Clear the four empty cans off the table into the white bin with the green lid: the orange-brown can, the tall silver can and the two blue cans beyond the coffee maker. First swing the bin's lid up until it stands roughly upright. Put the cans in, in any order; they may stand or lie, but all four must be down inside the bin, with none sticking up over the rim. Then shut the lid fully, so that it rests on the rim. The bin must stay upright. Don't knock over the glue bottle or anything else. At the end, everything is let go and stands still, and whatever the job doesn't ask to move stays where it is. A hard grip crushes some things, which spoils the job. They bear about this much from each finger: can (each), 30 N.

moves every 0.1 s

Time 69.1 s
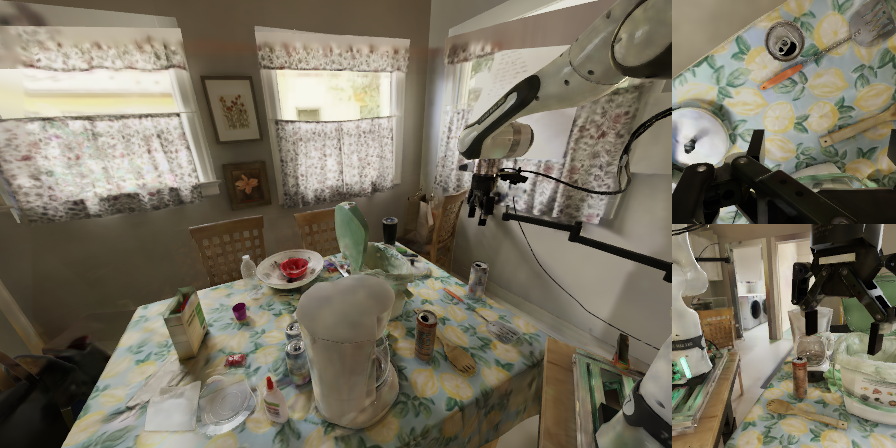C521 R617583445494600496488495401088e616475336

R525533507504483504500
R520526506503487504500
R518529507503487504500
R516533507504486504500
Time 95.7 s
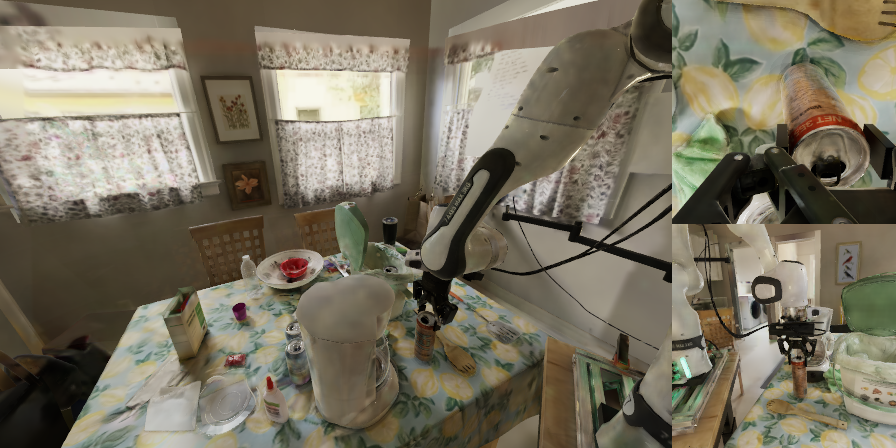C521 R556630383491599496540500408057e600474329

R496507501
R499506500
R501505499
R502505498
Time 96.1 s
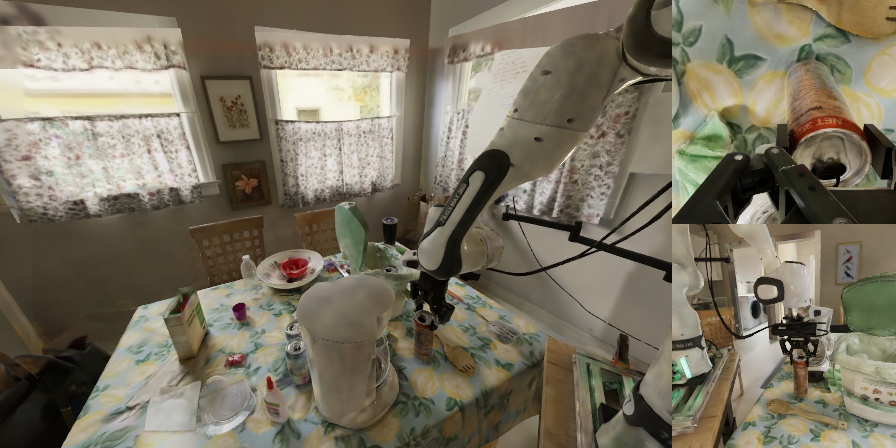C521 R554631384490599496540500408057e599475330

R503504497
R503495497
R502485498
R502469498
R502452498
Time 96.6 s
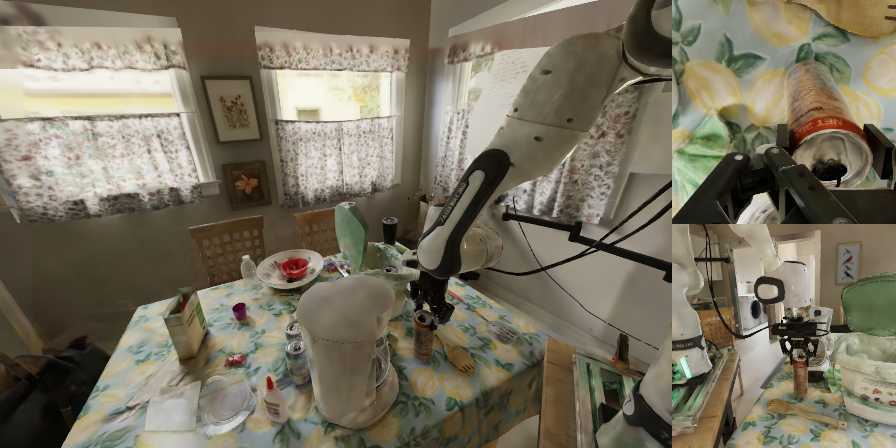C521 R554630383490599495540500408057e600474329

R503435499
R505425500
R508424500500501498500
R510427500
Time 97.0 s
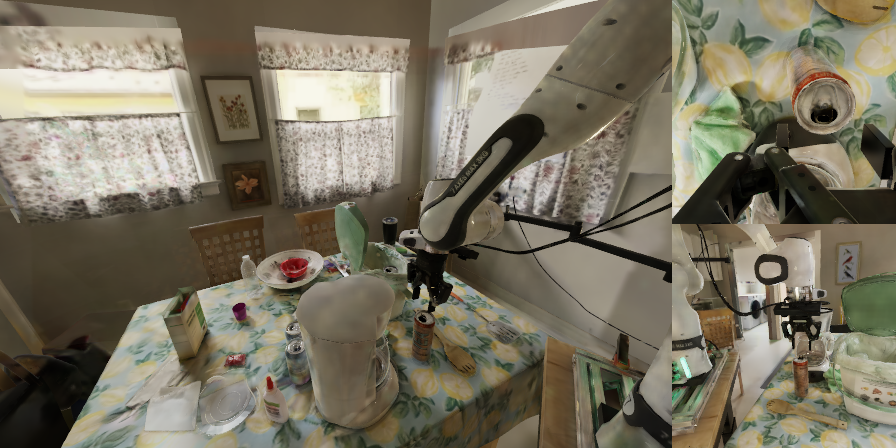C521 R552613384490599494541499409057e608470318

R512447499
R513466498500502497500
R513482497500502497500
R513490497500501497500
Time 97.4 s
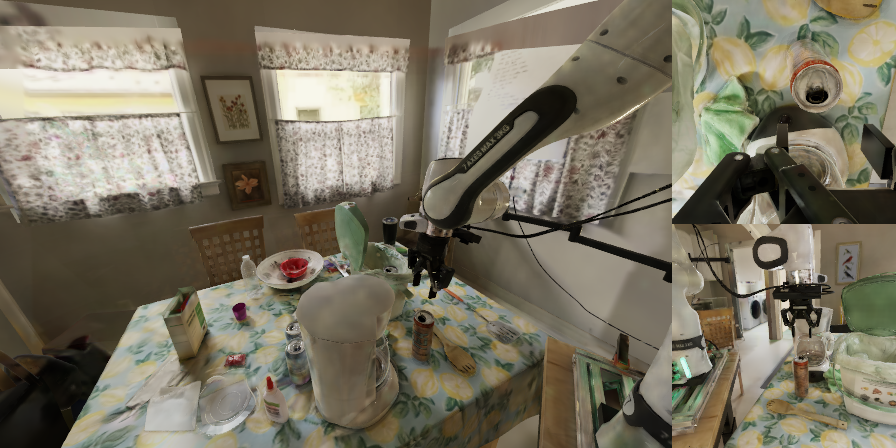C521 R551604384489599494541499409057e613468311

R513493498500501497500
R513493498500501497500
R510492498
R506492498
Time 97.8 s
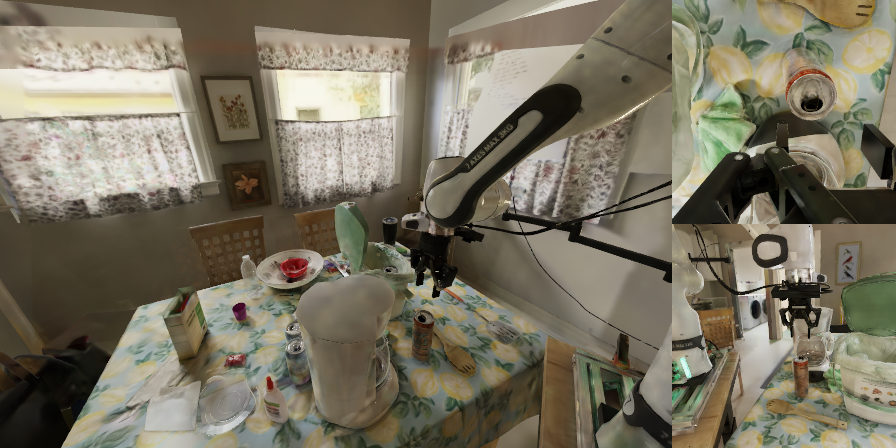C521 R554603385491599494540498409057e614468311

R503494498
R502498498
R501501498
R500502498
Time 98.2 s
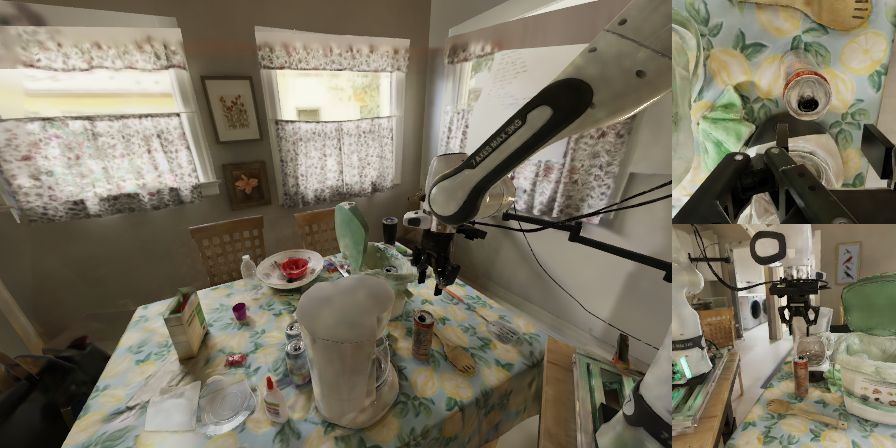C521 R555602384492599494540498408057e616468309

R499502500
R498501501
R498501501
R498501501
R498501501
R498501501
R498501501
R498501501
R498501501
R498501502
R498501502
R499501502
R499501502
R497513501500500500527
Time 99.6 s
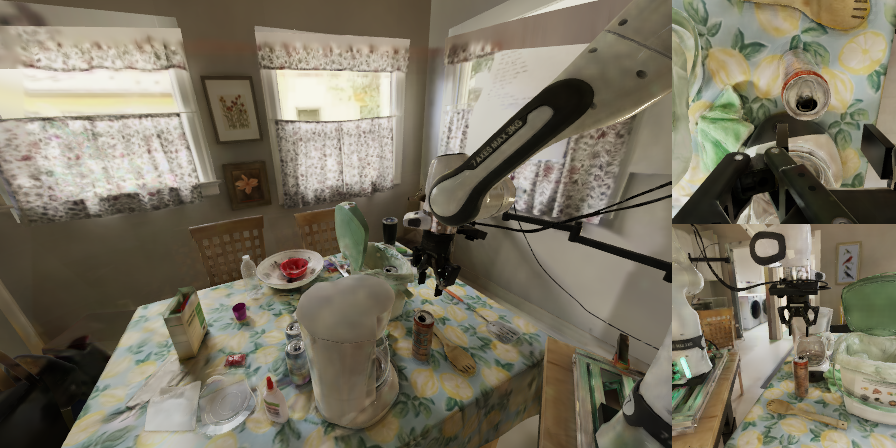C521 R555602384492600495540498409058e615468309

R496524500501500500527
R495539498500500500526
R495549496500500500517
R496544496499501501508
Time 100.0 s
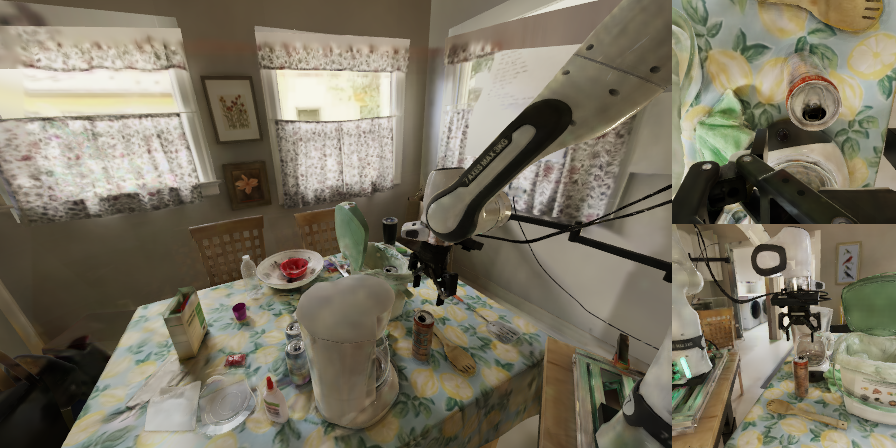C521 R554611384492600496541500409084e611469315

R496542496
R496537497
R497533498
R498529498
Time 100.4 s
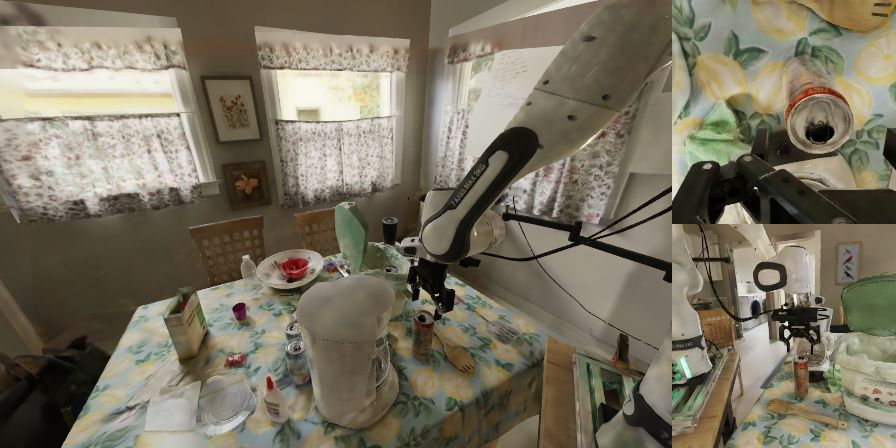C521 R553622383492600496539500408084e605471323

R498525498
R497521499
R496517499
R496514499
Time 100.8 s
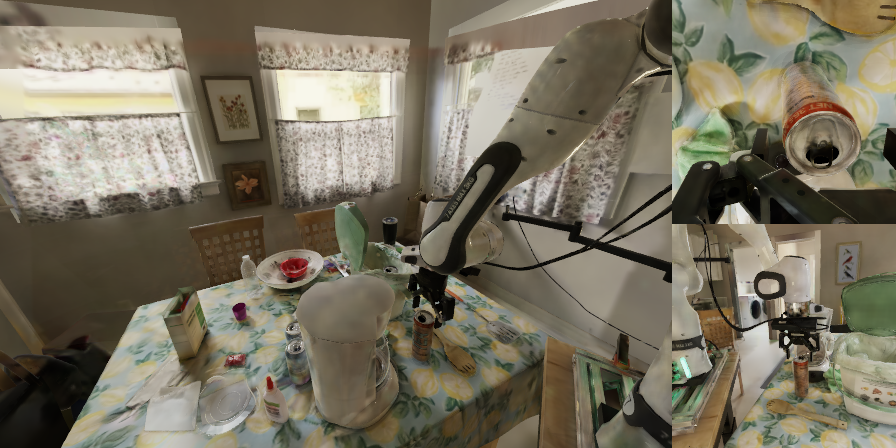C521 R554628383492600496539499408084e601473327

R495511499
R495510499
R495510500
R495510500
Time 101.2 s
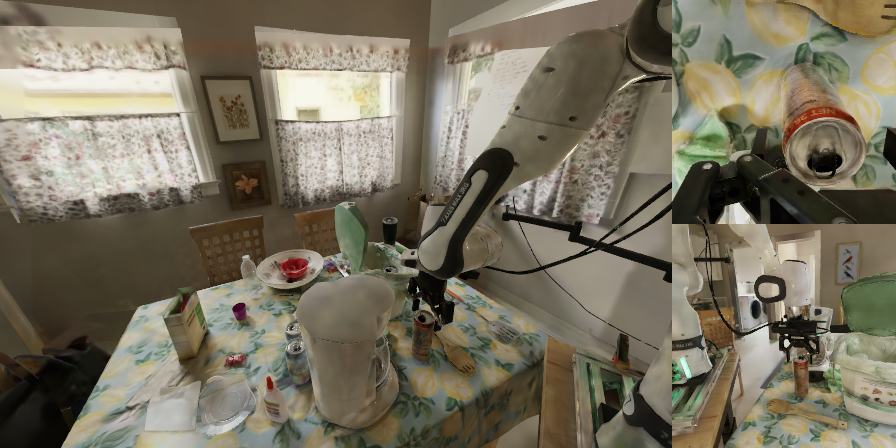C521 R554630383492600496539499408084e599475329

R496508500499499501473
R496506499499499501473
R496504499500499501475
R496502499500499502485
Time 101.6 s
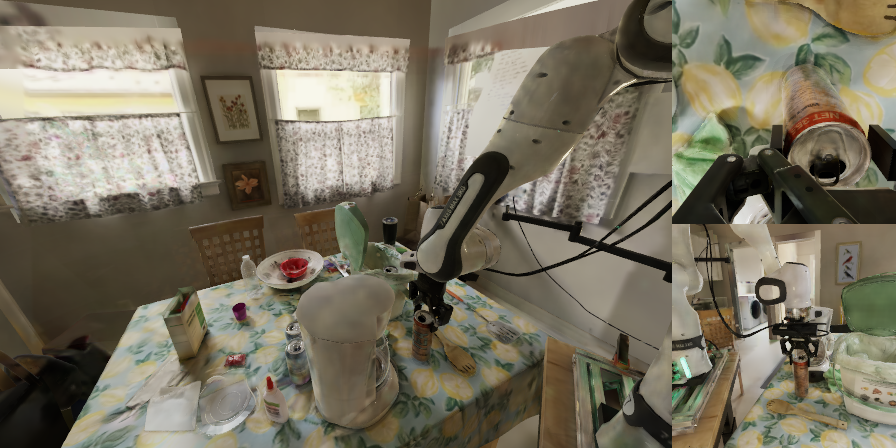C521 R554632383492600496539499408060e598475330

R496501499499499502493
R497501499
R498501499
hold
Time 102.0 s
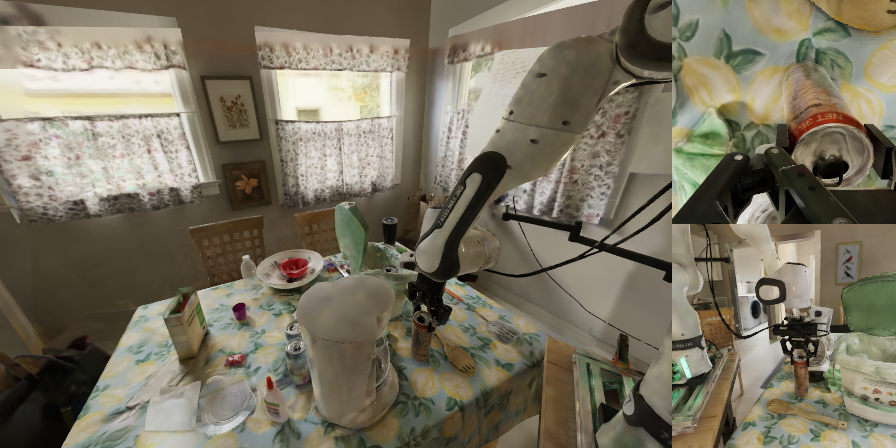C521 R553632383491599496540500408057e598475330

hold
hold
hold
hold
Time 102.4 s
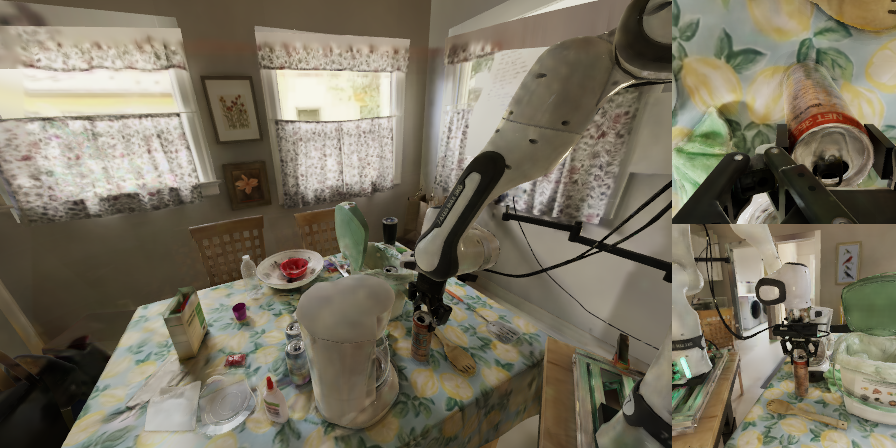C521 R553632383490599495540500408057e598475331

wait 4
R500492499
R500484499
R500467499
R500451499
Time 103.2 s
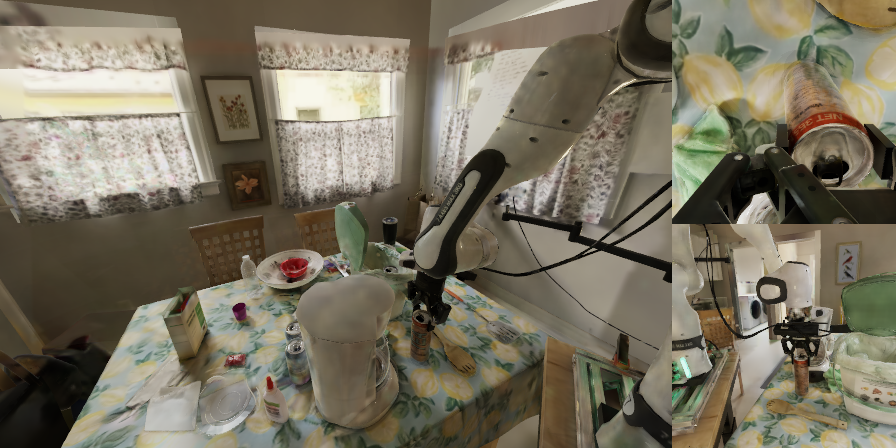C521 R552630383490599494540499409057e599475329

R502436500
R504426500
R507426500501501498500
R508429499501501497500
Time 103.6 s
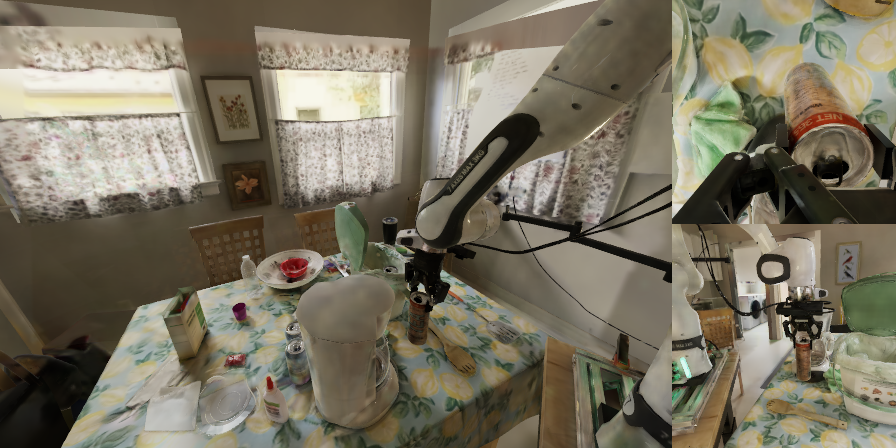C521 R550613384489599493542498409057e607470319

R510449498501502497500
R510468498501502497500
R511484498501502497500
R511493498501502497500
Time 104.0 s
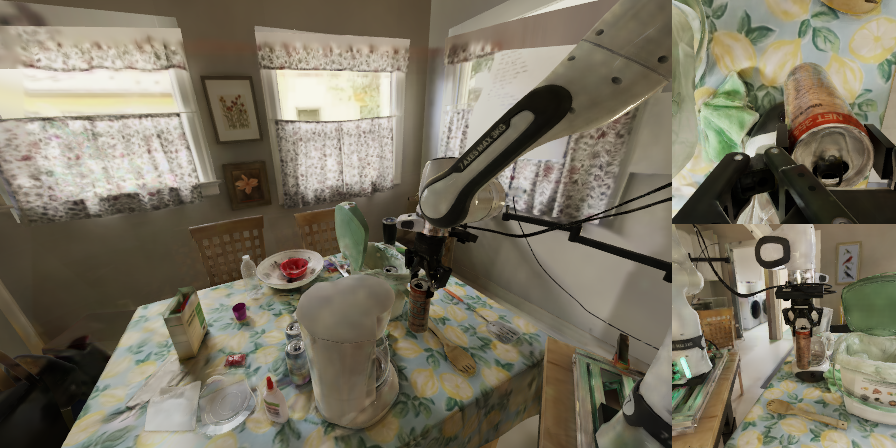C521 R550604384489599494542499409057e613468312

R511495498501502497500
R510495498501502497500
R508495498501502498500
R505495497
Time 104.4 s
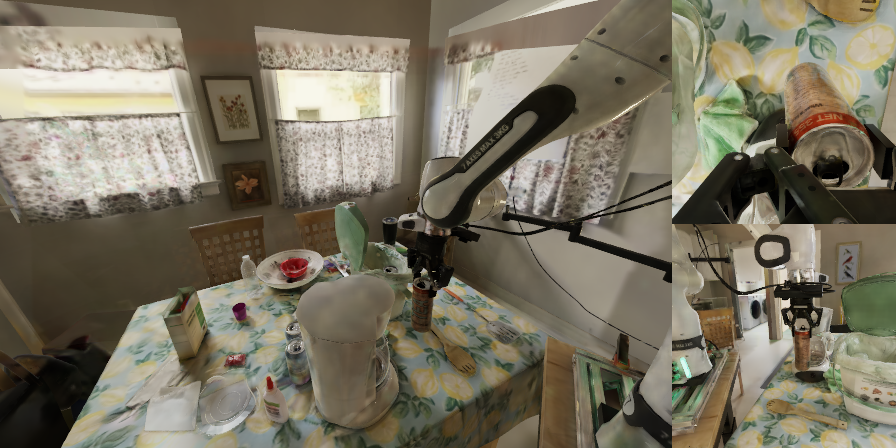C521 R552603385491599494541498409057e613468312

R503496497
R501497497
R499499497
R498500498
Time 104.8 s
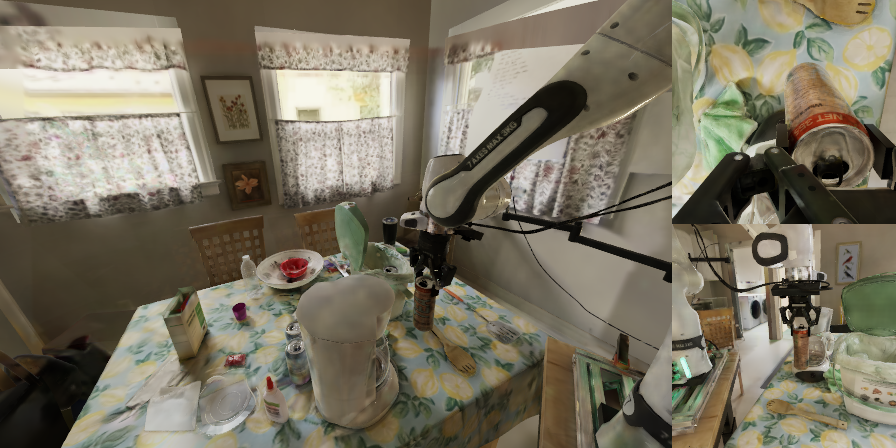C521 R553602384492600495540499408057e615468310

R498501499
R498501501
R499501501
R499501502
R499501502
R499501501
R499501501
R499501501
R499501501
R499501501
R499501501
R499501501
R499501501
R497484506
